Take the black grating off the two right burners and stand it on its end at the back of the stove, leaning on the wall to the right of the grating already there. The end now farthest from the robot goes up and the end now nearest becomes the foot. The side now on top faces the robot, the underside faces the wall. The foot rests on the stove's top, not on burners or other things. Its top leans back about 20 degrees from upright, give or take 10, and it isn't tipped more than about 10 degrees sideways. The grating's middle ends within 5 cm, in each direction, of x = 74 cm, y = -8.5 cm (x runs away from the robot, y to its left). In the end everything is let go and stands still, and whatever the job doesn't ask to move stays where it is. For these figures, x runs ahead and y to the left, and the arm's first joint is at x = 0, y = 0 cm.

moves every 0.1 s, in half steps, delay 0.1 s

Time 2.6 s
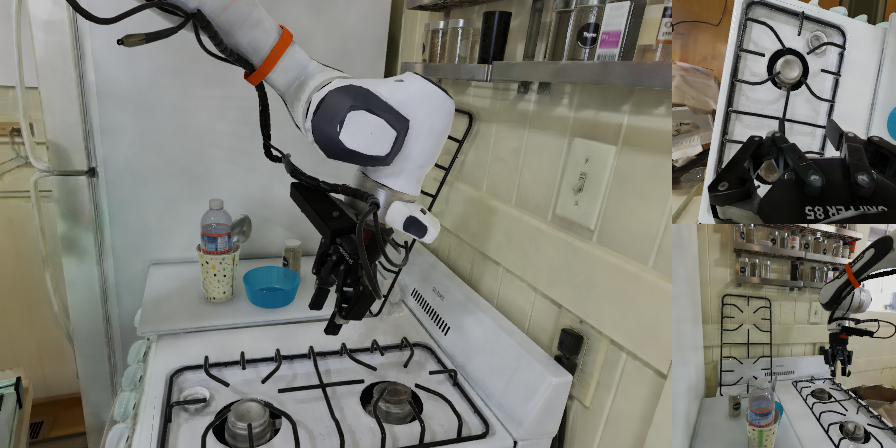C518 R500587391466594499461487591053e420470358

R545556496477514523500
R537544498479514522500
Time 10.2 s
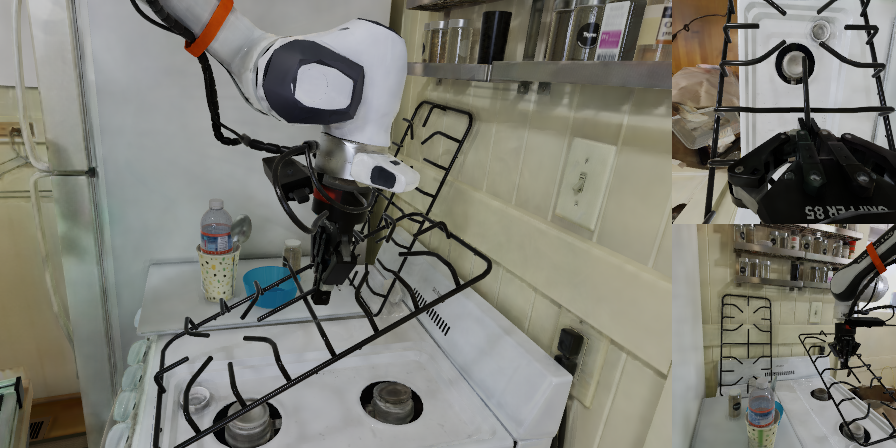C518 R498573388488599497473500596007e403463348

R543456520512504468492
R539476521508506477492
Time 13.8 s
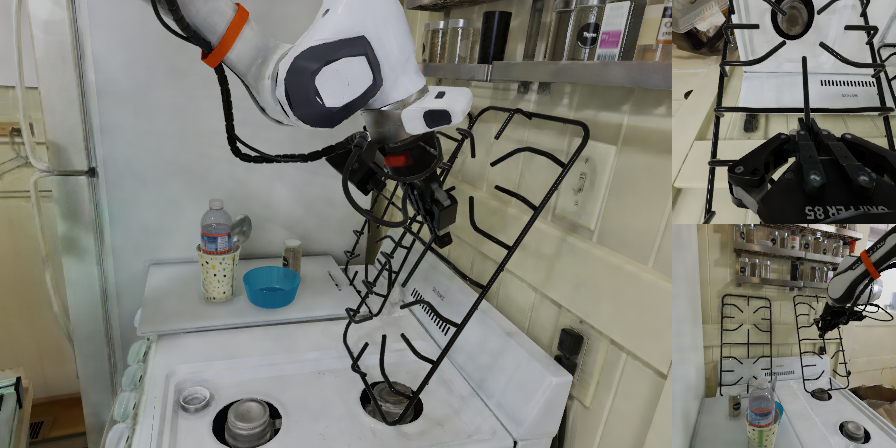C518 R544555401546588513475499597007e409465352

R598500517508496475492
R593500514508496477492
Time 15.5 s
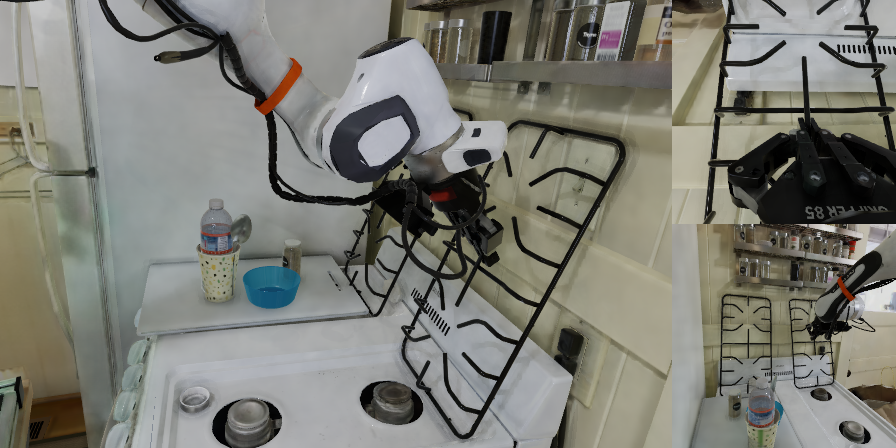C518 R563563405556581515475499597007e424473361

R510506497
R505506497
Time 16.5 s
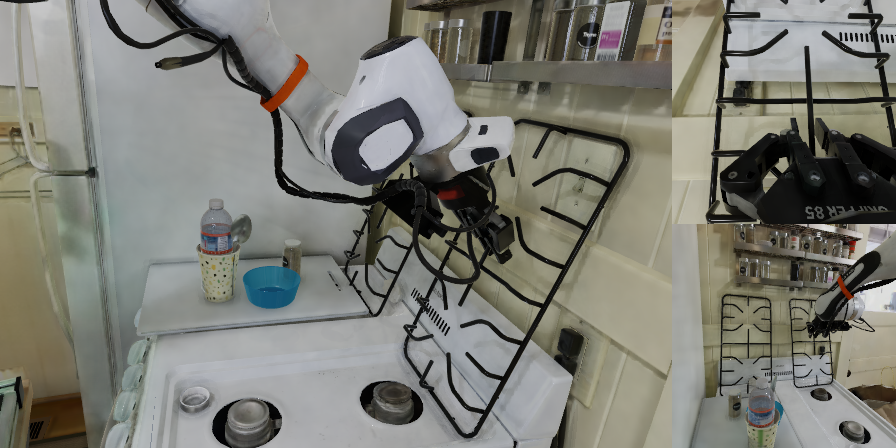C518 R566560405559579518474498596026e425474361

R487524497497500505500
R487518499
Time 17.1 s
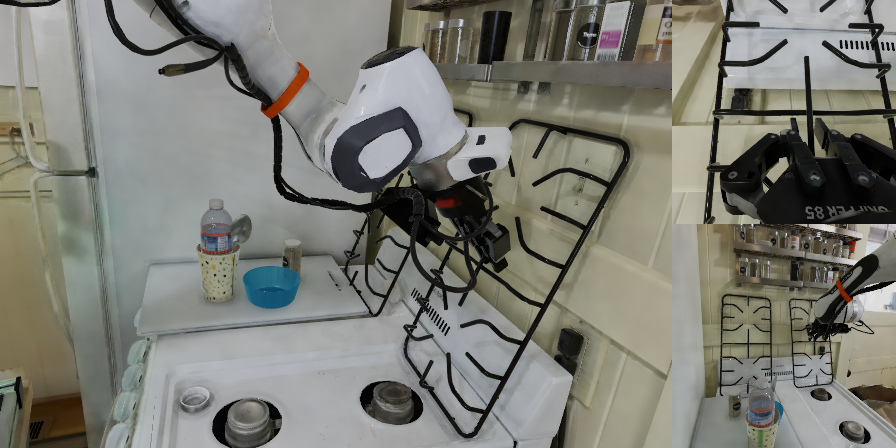C518 R565564405557580518473498596026e426474361

R486484493499500502540
R479474491499500502540
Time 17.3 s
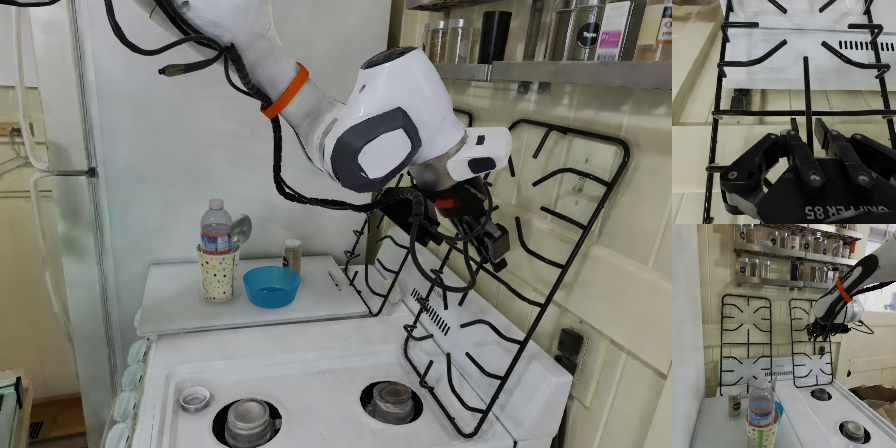C518 R565564406557580517473498596027e426474361

R458446484501500502540
R440420479500500500540
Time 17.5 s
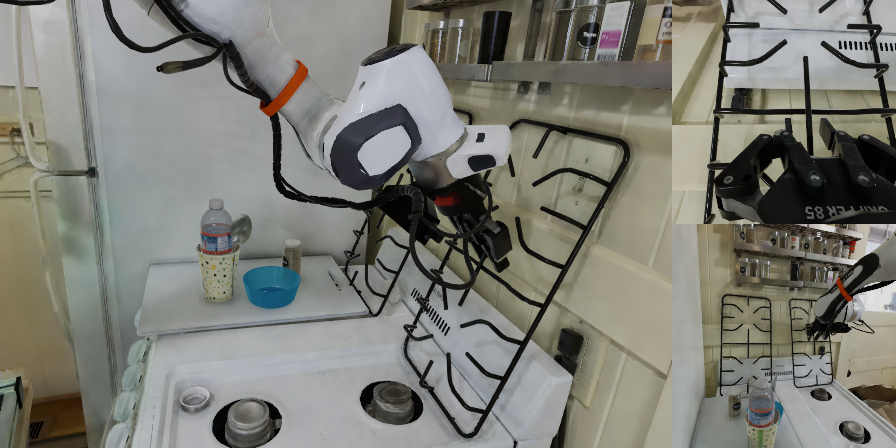C518 R564563405557580517473498596043e425473361

R422400473501500502539
R409390471501502502529
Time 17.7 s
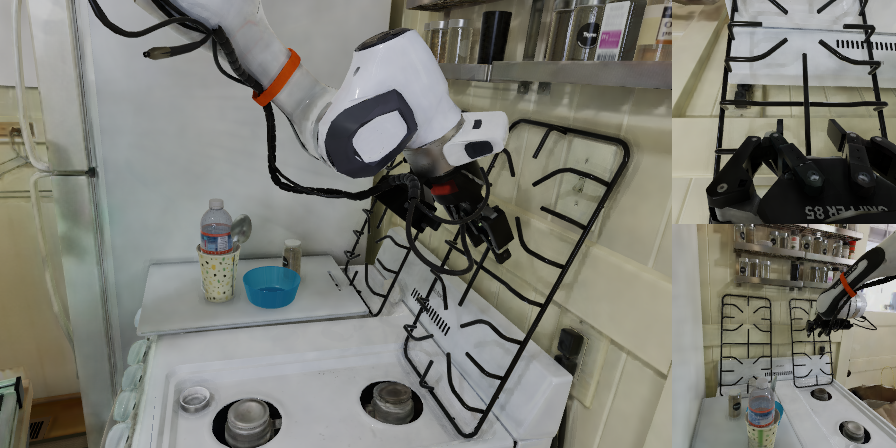C518 R562558404558580518472499596062e421471359

R412402474501502504520
R421420476501504504511
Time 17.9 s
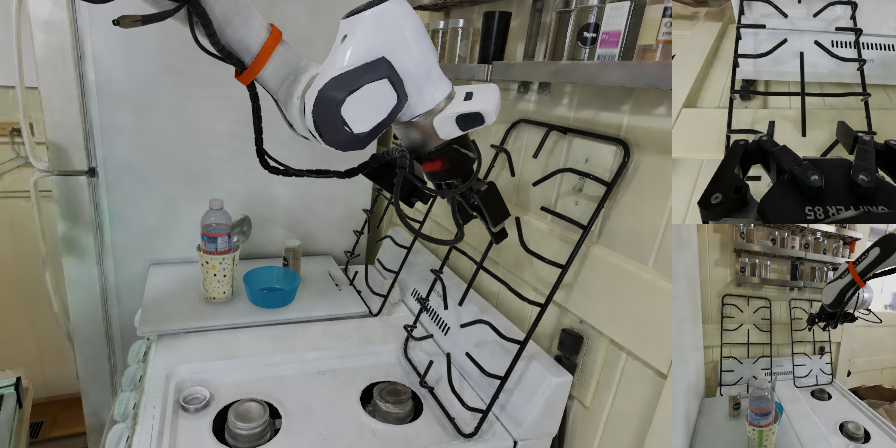C518 R557549403558580517472499596080e415467355

R444454484
R466480489
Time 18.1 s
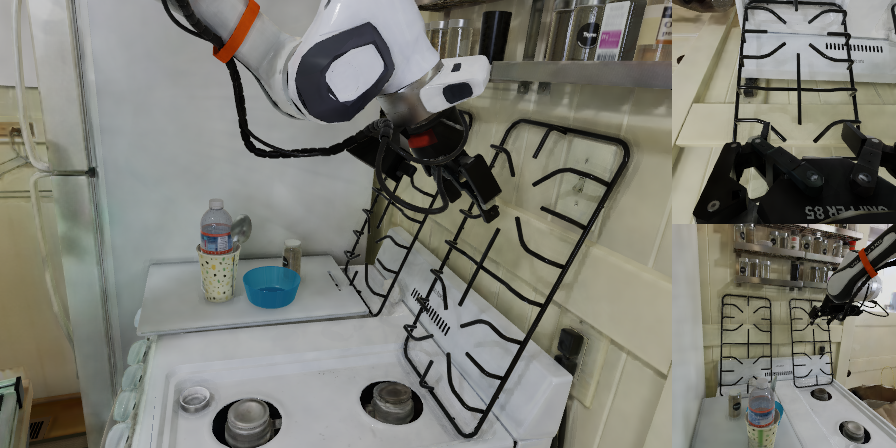C518 R552543401557580518472499596086e409465351

R482498495
R493504496
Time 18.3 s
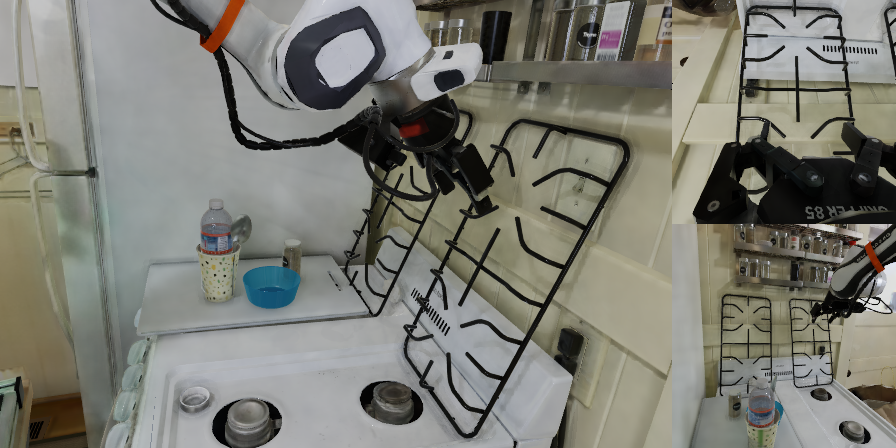C518 R549541401557580518472498596086e406464350

R497504497
R499500498
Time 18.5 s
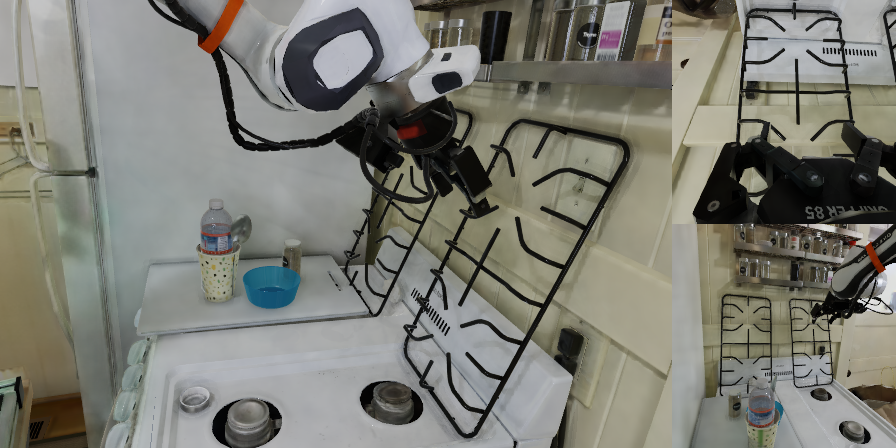C518 R549542400556581518472498596086e406464349

hold
hold
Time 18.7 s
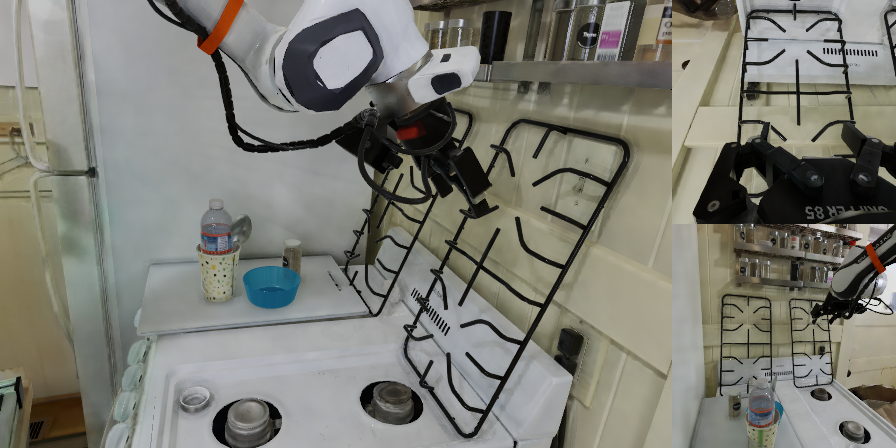C518 R549542400557581517473498596086e406464349

hold
hold
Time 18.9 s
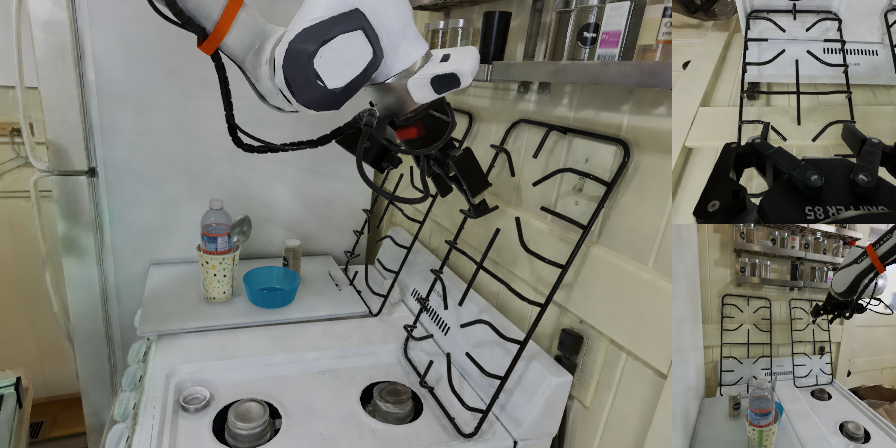C518 R549542400557581517474498596086e406464349

hold
hold
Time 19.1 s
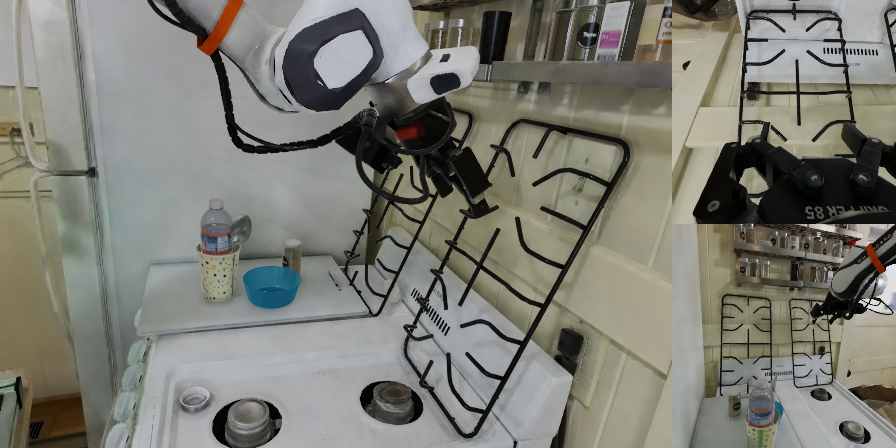C518 R549542400557581517474498597086e406464349

hold
hold
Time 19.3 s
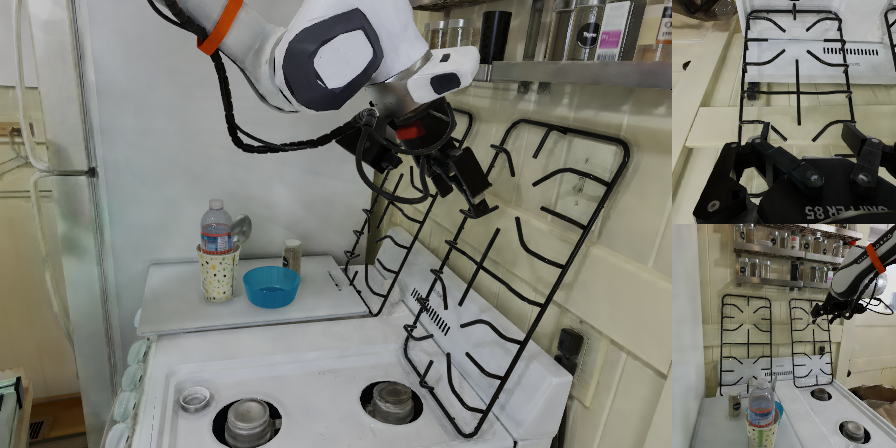C518 R549542400557581517474498597086e406464349

hold
hold
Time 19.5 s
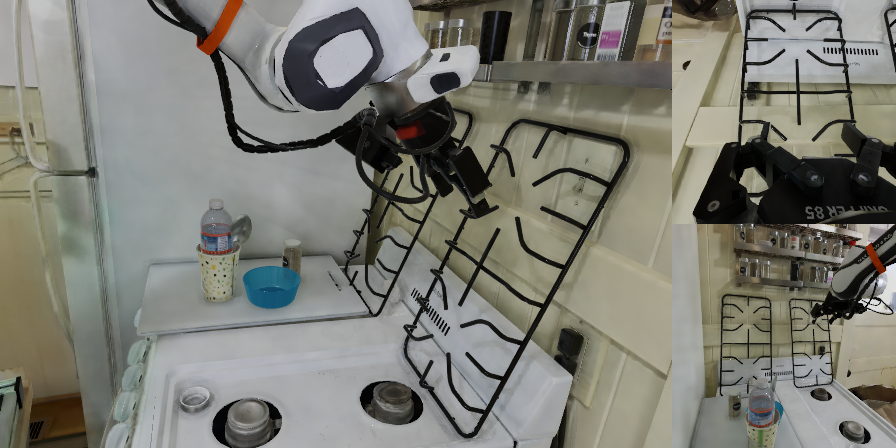C518 R549542400557581517474498597086e406464349

hold
hold
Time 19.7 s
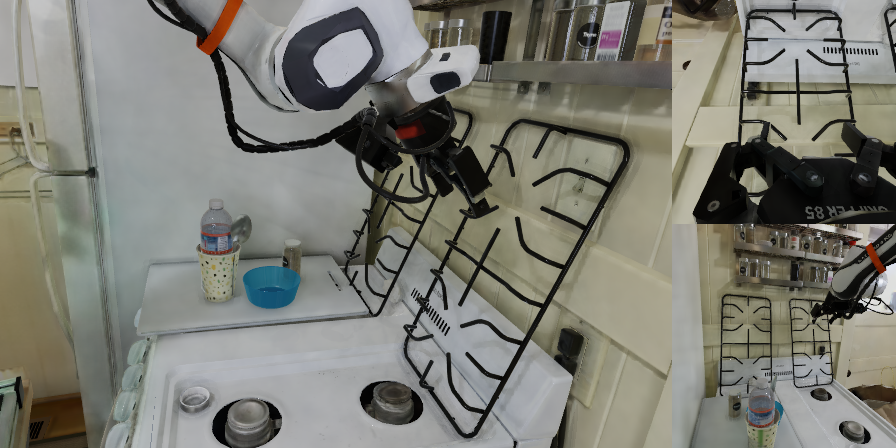C518 R549541400557581517474498597086e406464349

hold
hold
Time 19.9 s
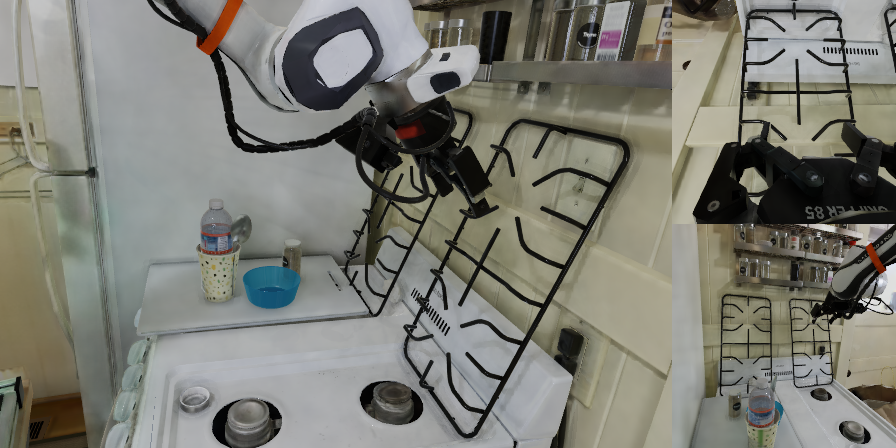C518 R549541400557581517474498597086e406464349

hold
hold
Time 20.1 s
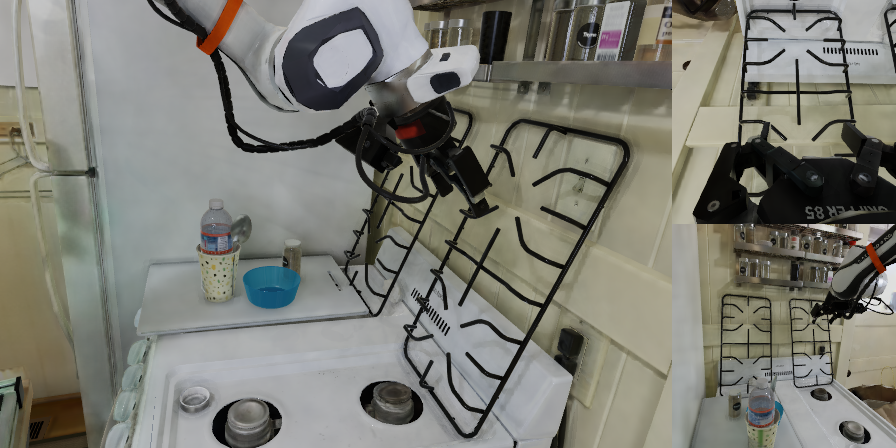C518 R549541400557581517474498597086e406464349

done
